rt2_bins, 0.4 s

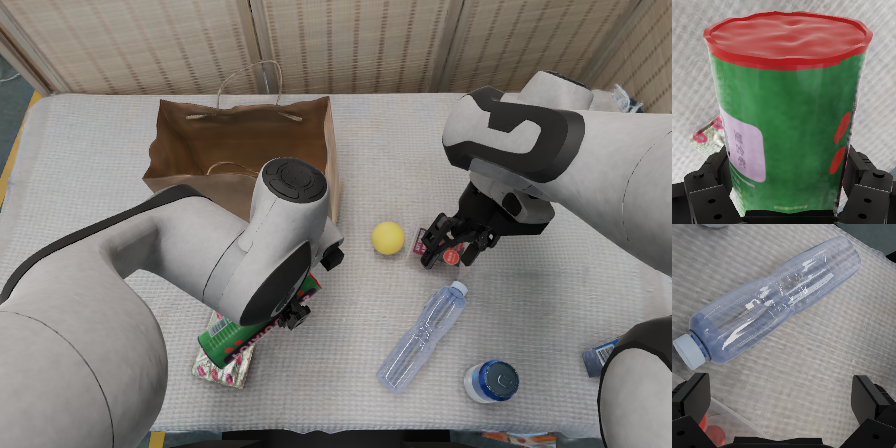R 374 -200 134, -48 33 -81, -22 85 47, 85. L 300 91 136, -18 19 -96, -78 -63 2, 61. Camera 134 -19 866, 39 1 -92, 1 -100 -1

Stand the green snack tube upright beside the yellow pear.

0 164 161 122 108 72 193 0 116 164 147 69 144 83 73
